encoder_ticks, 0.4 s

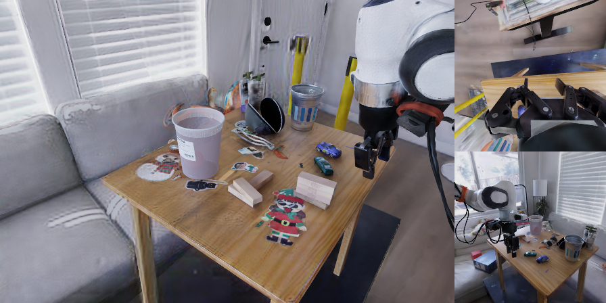R joints -6 -23 6 -140 -11 109 16, 377 -51 61, -16 -20 -97, 19 95 -23, 67. Camera 332 591 434, 48 -70 -52, -82 -57 1
1976,1787,2112,453,1925,3283,2233,67

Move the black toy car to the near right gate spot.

1940,1887,2095,597,2010,3281,2399,50
